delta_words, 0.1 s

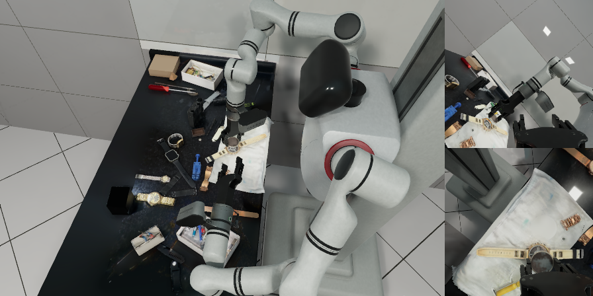R 40 907 681, -1 100 -1, -86 -1 -50, 48. L 28 761 477, 18 0 98, 63 -77 -11, 58. Camera 966, 0 82 58, 100 0 0

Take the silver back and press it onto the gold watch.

R right 1 down 7 near 2 cw 1 close 10 L right 0 close 1
